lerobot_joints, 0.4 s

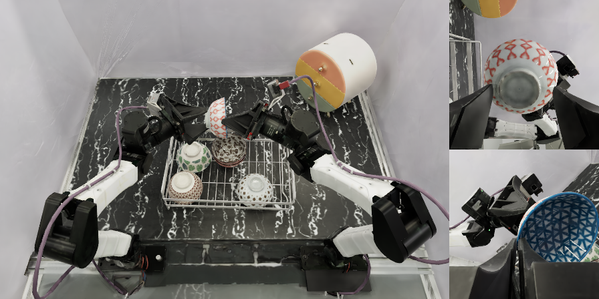R joints 33 77 47 41 -27 48, 292 11 320, 47 87 15, 70 -27 -66, 4. L joints -16 74 39 34 37 -90, 327 84 280, 62 -78 -1, 2 0 100, 71. Camera -194 8 960, 52 2 -85, 0 -100 -2
{"right_j1.pos": 33.2, "right_j2.pos": 77.3, "right_j3.pos": 46.7, "right_j4.pos": 40.6, "right_j5.pos": -27.4, "right_j6.pos": 47.7, "right_grip.pos": 4, "left_j1.pos": -15.6, "left_j2.pos": 74.3, "left_j3.pos": 39.1, "left_j4.pos": 33.7, "left_j5.pos": 36.5, "left_j6.pos": -90.4, "left_grip.pos": 82}

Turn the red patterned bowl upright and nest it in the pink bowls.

{"right_j1.pos": 33.9, "right_j2.pos": 76.1, "right_j3.pos": 51.7, "right_j4.pos": 27.3, "right_j5.pos": -27.6, "right_j6.pos": 39.6, "right_grip.pos": 0, "left_j1.pos": -6.5, "left_j2.pos": 68.7, "left_j3.pos": 45.9, "left_j4.pos": 7.1, "left_j5.pos": 44.0, "left_j6.pos": -73.9, "left_grip.pos": 82}
